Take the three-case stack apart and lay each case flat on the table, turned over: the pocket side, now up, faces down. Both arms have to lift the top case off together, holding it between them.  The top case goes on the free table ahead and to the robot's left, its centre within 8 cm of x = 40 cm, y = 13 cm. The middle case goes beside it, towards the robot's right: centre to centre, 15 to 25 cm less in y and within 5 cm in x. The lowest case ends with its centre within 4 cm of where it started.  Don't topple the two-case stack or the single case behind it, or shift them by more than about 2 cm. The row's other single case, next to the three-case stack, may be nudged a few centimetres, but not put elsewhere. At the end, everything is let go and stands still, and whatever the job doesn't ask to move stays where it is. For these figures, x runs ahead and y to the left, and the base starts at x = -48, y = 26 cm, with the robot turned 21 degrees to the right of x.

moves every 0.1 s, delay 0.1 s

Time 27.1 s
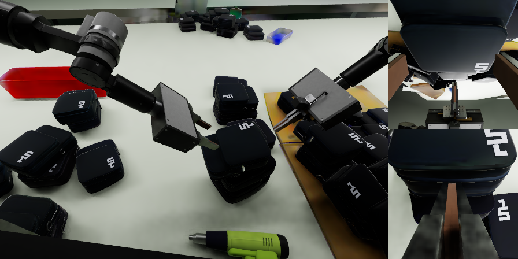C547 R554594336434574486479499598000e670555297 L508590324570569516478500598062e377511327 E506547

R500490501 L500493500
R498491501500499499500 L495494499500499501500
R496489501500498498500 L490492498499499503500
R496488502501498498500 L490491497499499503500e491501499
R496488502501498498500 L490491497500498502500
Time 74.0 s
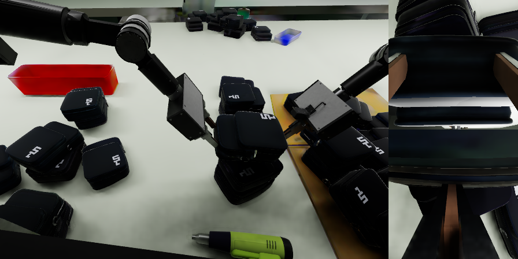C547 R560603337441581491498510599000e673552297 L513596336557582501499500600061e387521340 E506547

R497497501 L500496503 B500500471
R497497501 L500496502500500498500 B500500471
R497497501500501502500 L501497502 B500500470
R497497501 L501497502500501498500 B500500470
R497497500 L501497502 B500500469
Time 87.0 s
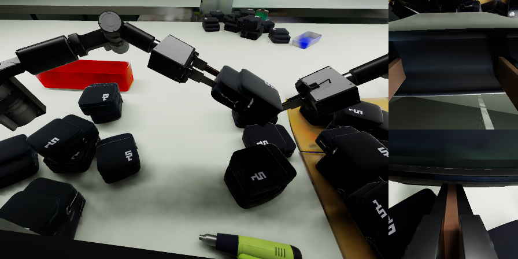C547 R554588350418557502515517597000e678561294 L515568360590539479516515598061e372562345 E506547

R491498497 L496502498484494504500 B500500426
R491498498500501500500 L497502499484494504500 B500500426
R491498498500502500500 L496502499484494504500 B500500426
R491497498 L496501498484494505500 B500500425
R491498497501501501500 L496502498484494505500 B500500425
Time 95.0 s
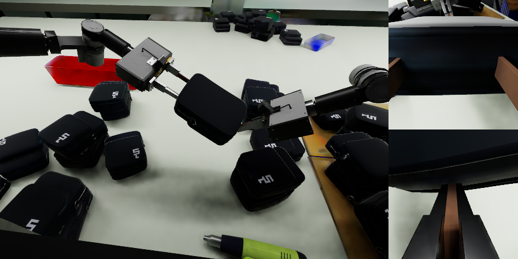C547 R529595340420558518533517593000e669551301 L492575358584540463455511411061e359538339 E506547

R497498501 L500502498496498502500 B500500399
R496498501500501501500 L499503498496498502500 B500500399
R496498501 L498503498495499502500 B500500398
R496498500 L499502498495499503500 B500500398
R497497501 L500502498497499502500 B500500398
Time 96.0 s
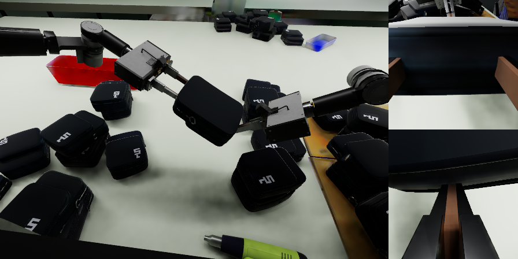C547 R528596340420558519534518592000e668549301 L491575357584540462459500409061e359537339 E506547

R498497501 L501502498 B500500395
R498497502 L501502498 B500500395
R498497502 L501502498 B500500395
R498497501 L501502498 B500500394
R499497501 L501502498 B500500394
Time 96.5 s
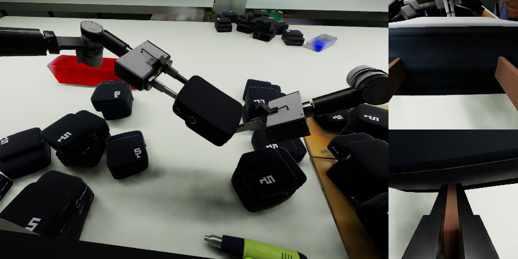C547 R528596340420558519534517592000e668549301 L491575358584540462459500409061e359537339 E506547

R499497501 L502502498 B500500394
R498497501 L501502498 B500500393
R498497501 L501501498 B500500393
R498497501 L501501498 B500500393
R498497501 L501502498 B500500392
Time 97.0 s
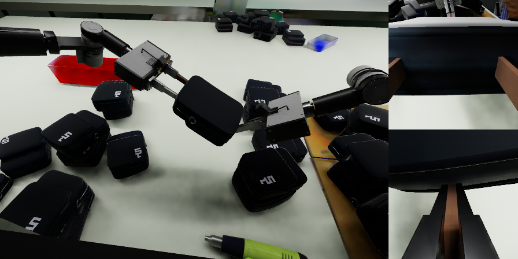C547 R528596340420558519534517592000e668549301 L491575358584540462459500409061e359537339 E506547

R498497501 L501502498 B500500392
R499497501 L501502498 B500500392
R499497501 L501502498 B500500391
R498497501 L501502498 B500500391
R498497501 L501501498 B500500391
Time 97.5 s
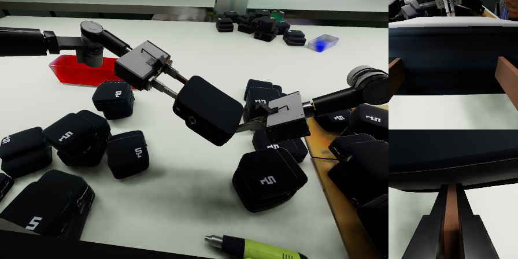C547 R528596340420558519534517592000e668549301 L491575358584540462459500409061e359537339 E506547

R498497501 L501501498 B500500390
R498497501 L501502498 B500500390
R499497501 L501502498 B500500389
R499497501 L501502498 B500500389
R498497501 L501501498 B500500389
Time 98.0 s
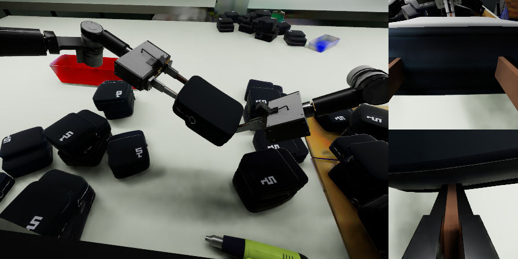C547 R528596340420558519534517592000e668549301 L491575358584540462459500409061e359537339 E506547

R498497501 L501501498 B500500389
R498497501 L501501498 B500500388
R498497501 L501502498 B500500388
R498497501 L501502498 B500500388
R499497501 L501502498 B500500387
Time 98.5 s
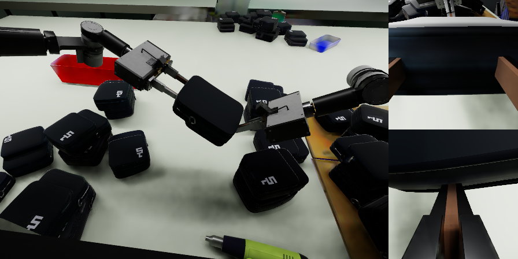C547 R532597339420558519535517592000e672551300 L496577357583540462458500409061e363539339 E506547

R499497501 L501502498 B500500387
R498497501 L501502498 B500500387
R498497501 L501501498 B500500386
R498497501 L501501498 B500500386
R498497501 L501501498 B500500386
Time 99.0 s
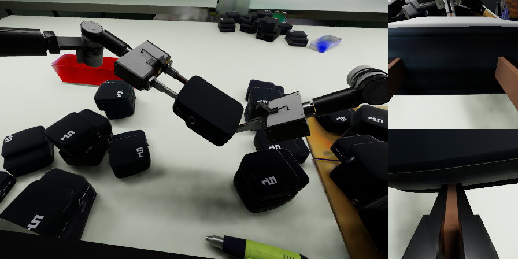C547 R532597339420558519535517592000e672551300 L496577357583540462458500409061e363539339 E506547

R498497501 L501502498 B500500385
R499497501 L501502498 B500500385
R499497501 L501502498 B500500384
R498497501 L501502498 B500500384
R498497501 L501501498 B500500384
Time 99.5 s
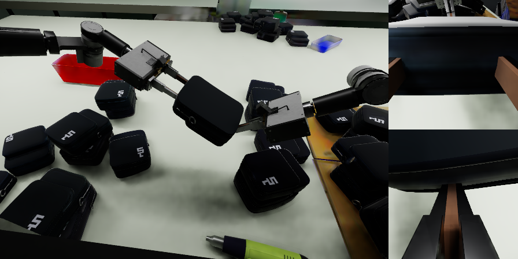C547 R532597339420558519535517592000e672551300 L496577357583540462458500409061e363539339 E506547

R498497501 L501501498 B500500383
R498497501 L501502498 B500500383
R498497501 L501502498 B500500383
R499497501 L501502498 B500500382
R499497502 L501502498 B500500382
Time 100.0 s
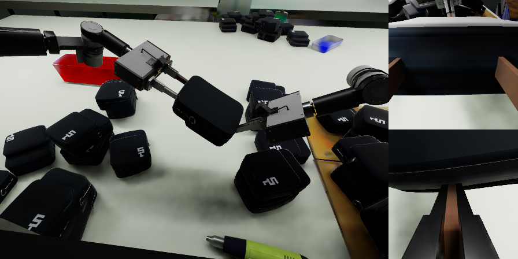C547 R532597339420558519535517592000e672551300 L496577357583540462458500409061e363539339 E506547

R498497502 L501501498 B500500382
R498497501 L501501498 B500500381
R498497501 L501502498 B500500381
R498497501 L501502498 B500500381
R498497501 L501502498 B500500380
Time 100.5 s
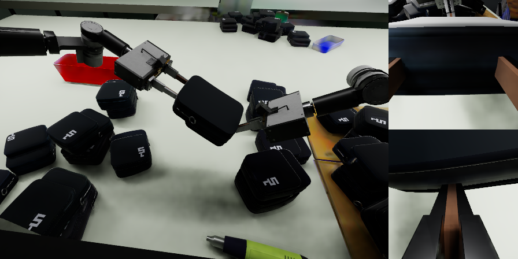C547 R532597339420558519535517592000e672551300 L496577357583540462458500409061e363539339 E506547

R499497501 L502502498 B500500380
R499497501 L502502498 B500500380
R498497501 L501502497 B500500380
R498497501 L501502497 B500500379
R498497501 L501501498 B500500379
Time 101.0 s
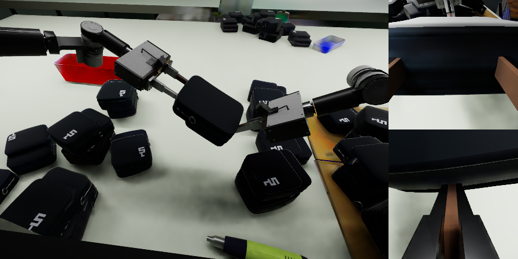C547 R532597339420558519535517592000e672551300 L496577357584540462458500409061e363539339 E506547

R498497501 L501501498 B500500378
R499497501 L501502498 B500500378
R499497501 L501502498 B500500378
R498497501 L501502498 B500500377
R498497501 L501501498 B500500377
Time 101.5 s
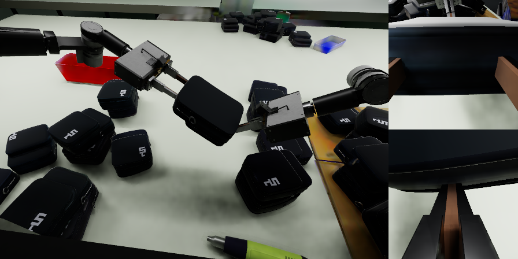C547 R532597339420558519535517592000e672551300 L496577357584540462458500409061e363539339 E506547

R498497501 L501501498 B500500377
R498497501 L501502498 B500500376
R499497501 L501502498 B500500376
R494499499499503500500 L497506499501503502500 B500500376
R488502497498504499500 L492509500502505504500 B500500375
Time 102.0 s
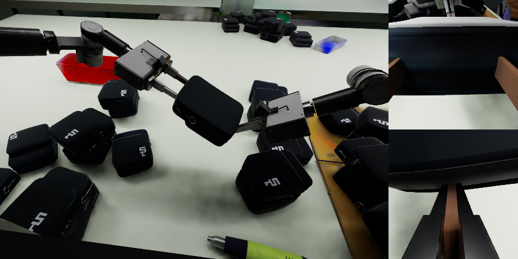C547 R532597339421558519536518592000e672550300 L495577357583540461458500409061e363538339 E506547

R490500498 L495506500502504503500 B500500375
R490500498499503500500 L495507500502504503500 B500500375
R488502497498505499500 L493510501503505504500 B500500375
R487503496497504498500 L492511501503506505500 B500500374
R487503496497504499500 L493510501503506505500 B500500374
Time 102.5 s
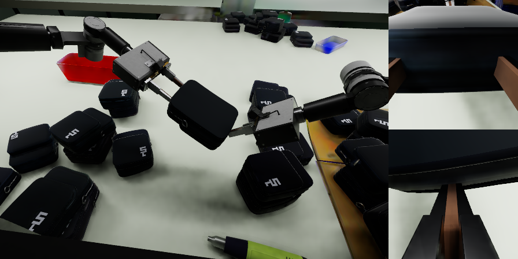C547 R527600337424561522543521588000e666542303 L491581358577547456451500413061e367537340 E506547

R487503497498505499500 L493510502503506504500 B500500373
R486503496497505499500 L493511502503506504500 B500500373
R486503496497504499500 L493512502504507505500 B500500372
R488502497498503500500 L495510501503506504500 B500500372
R488503497497504500500 L496510501503505504500 B500500372
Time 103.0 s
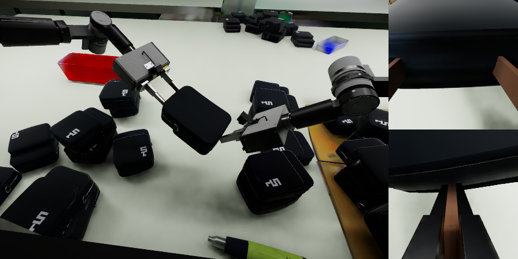C547 R522603334428565525551525582000e657534306 L487587360567556452442500419061e374535341 E506547

R487505497496505499500e478482504 L495511501504506504500 B500500371
R486505497497505499500e476482504 L495511501504507504500 B500500371
R489502498498504499500 L496509501503506504500 B500500371
R490502498498504500500 L498509501503505503500 B500500370
R489503499498504500500 L498509501503505503500 B500500370
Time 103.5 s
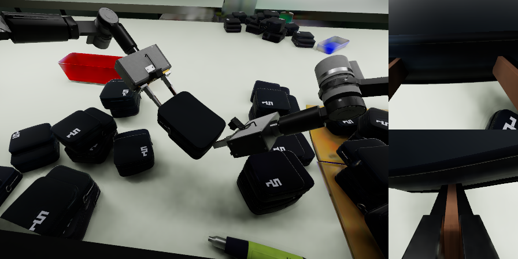C547 R517606331432568527559529576000e648528308 L484592361557564449434500425061e380534342 E506547

R490504498498503499500 L498509501503506503500 B500500370
R490503499498503500500 L498509501503505503500 B500500369
R492502500498503500500 L498507500503504502500 B500500369
R493502500498503500500 L499506499502504502500 B500500369
R493501500498503500500 L500506500502504502500 B500500368
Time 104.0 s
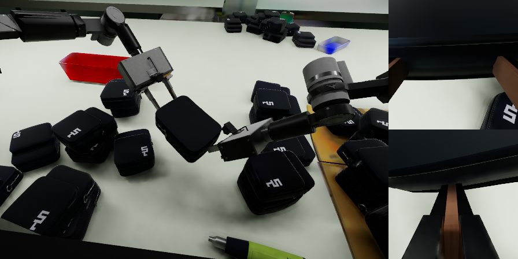C547 R513608330434570528564532570000e642526310 L483596363550570449428500430061e386534343 E506547

R493501500498502500500 L500506500502504502500 B500500368
R494501500499502501500 L500505500502504501500 B500500368
R494501500499503501500 L500505499502503501500 B500500367
R495501500 L500505499501503501500 B500500367
R495501501499501500500 L501504499501503501500 B500500367
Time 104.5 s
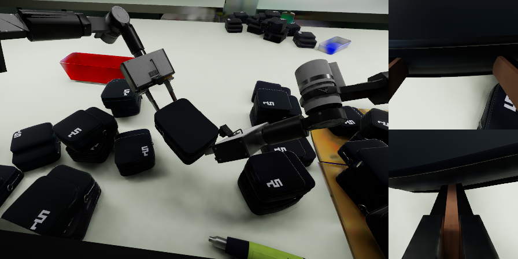C547 R511610329436571528567534566000e638526311 L482599364544574449424500435061e389534343 E506547

R496500501499502500500e493495500 L501504499 B500500366
R496500501e493494500 L500503498501502501500 B500500366
R497499501 L501502498 B500500366
R497499501500501500500 L501501498 B500500365
R497500502 L501502498501502500500 B500500365
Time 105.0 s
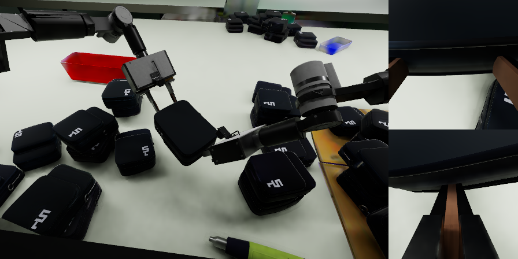C547 R510611328437572529569535563000e635525311 L482601364541576450423500437061e392534343 E506547

R497500502499501501500 L501502499 B500500365
R497500502 L501502499500502501500 B500500364
R497500501 L501502498 B500500364
R497499501500501500500 L501503498501502500500 B500500364
R497499501 L501503498 B500500363
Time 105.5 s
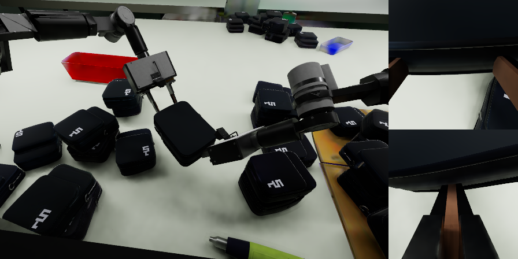C547 R509612328437572528570536562000e634525312 L482602365539577450421500438061e393534343 E506547

R497500501500501500500 L501502498501502500500 B500500363
R497500501499502500500 L501502498 B500500363
R497499501 L501502499500502501500 B500500362
R497499502 L501502499 B500500362
R498499502 L501501498 B500500362
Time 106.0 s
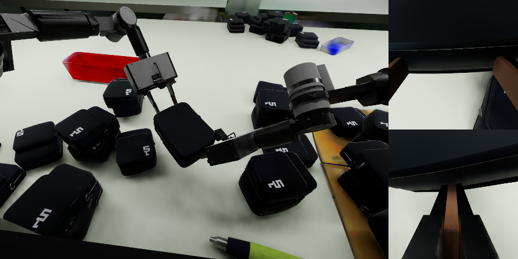C547 R508613327438573529571537560000e632525312 L481603365537578450420500440061e395534343 E506547

R498499502 L501500498 B500500361
R499499502e498495499 L501500498 B500500361
R499498502e498495498 L501500498 B500500360
R499498502 L501500498 B500500360
R499498502 L501500498 B500500360
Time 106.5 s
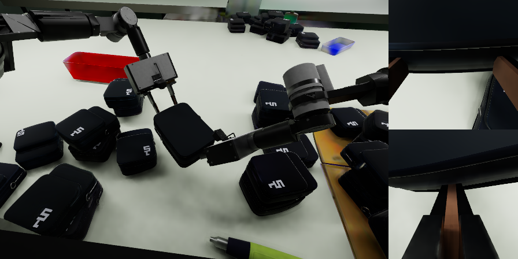C547 R508613327438573529571537560000e632524312 L481603365537579450420500440061e395534343 E506547

R499498502 L501500498 B500500359
R499498502 L501500498 B500500359
R499498502 L501500498 B500500359
R499498502 L501500498 B500500358
R499498502 L501499498 B500500358
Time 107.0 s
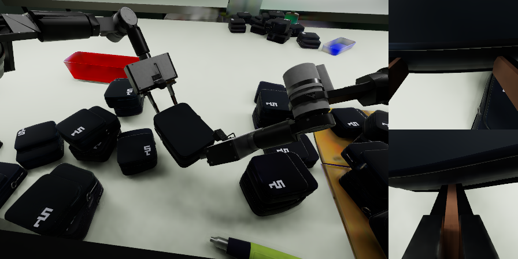C547 R508613327438573529571537560000e632524312 L481603365537579450420500440061e395534343 E506547

R499499502 L501499498 B500500358
R499499502 L501500498 B500500357
R499498502 L501500498 B500500357
R499498502 L501500498 B500500357
R499498502 L501500498 B500500356
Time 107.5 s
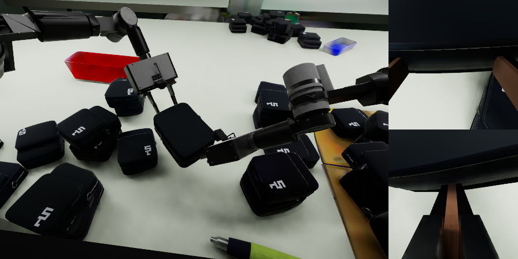C547 R508613327438573529571537560000e631524312 L481603365537579450420500440061e395534343 E506547

R499498502 L501500498 B500500356
R496502500499503501500 L501505499502504501500 B500500356
R493505499497505501500 L501510500504506502500 B500500355
R491507498496505500500 L502512500505507503500 B500500355
R491508498496506500500 L503513500505507503500 B500500355
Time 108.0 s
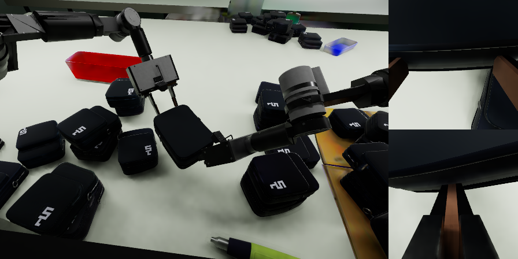C547 R506615326439574529574539555000e629525312 L481606366532582452417500444061e398534343 E506547

R492508498496506501500 L503513500505507503500 B500500354
R493506499497505501500 L502511500504506502500 B500500354
R494506500497504501500 L503511500504506502500 B500500353
R494508500497505501500 L505513500504506502500 B500500353
R495509500497506501500 L505513500504507502500 B500500353
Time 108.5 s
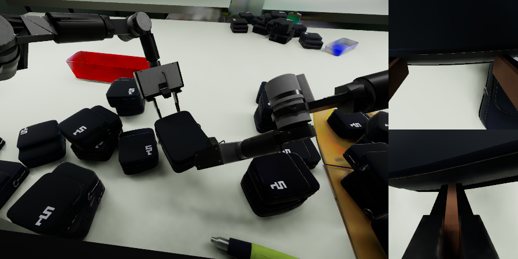C547 R503619325442576529579544544000e623528315 L482613367523587457411500454061e405534343 E506547

R495508499497505501500 L505513499504507502500 B500500353
R497504500498503500500 L504508499503504501500 B500500352
R497504501498503500500 L504508498502503501500 B500500352
R497507501498504501500 L505511499503505501500 B500500352
R497509501498504501500 L506513499504506501500 B500500351
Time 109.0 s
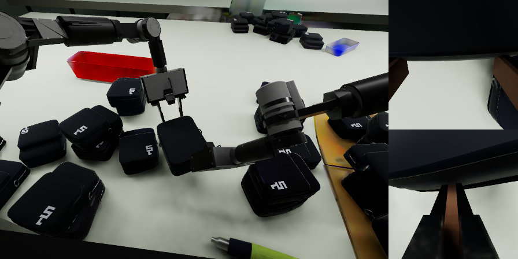C547 R501623324443577530581547535000e620531316 L484619368516591462408500462061e410535342 E506547

R498509500497504501500 L506513499503505502500 B500500351
R498508500497504501500 L505511498502504501500 B500500350
R499509502499503501500 L505511498502504500500 B500500350
R500511502500502501500 L505512498501503501500 B500500350
R501512501499502500500 L505513498501503501500 B500500349
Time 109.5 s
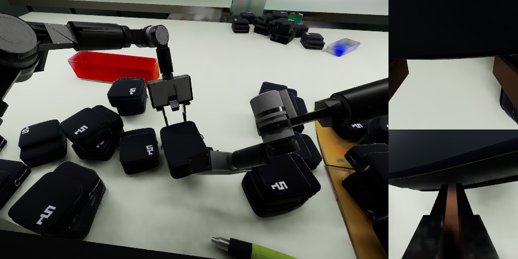C547 R500628323444577530582550527000e618535318 L486625369511594467405500468061e414537342 E506547

R501511501499502500500 L505513498 B500500349
R500510502 L504512498500502500500 B500500349
R501509502500501500500 L504511497 B500500349
R501509502 L504510497 B500500351
R501509502 L503509498500501500500 B500500352
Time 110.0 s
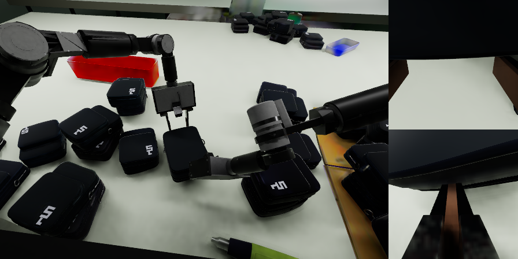C547 R501634323445578530583550525000e618540319 L488632369510594468404500471061e418540342 E506547

R501508502 L503508498 B500500353
R501507502501501500500 L502508497 B500500355
R501506502 L502507497 B500500357
R501505502 L502506497499501499500 B500500359
R501505503e503510502 L502505498 B500500360
